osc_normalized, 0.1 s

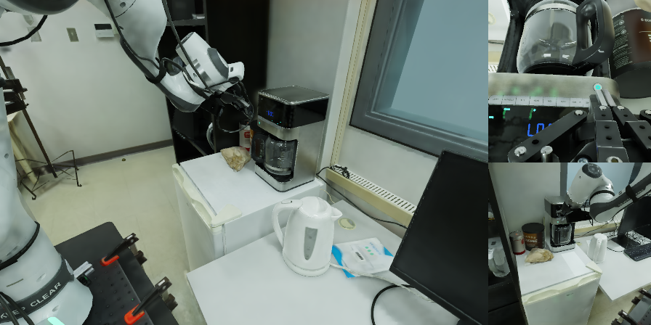R 711 129 287, 66 -10 -74, 14 99 -1, 1. Camera 110 -490 576, 59 64 -50, 74 -68 0

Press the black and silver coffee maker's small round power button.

[0.011, 0.002, -0.029, 0.000, 0.000, 0.000, 0.99]
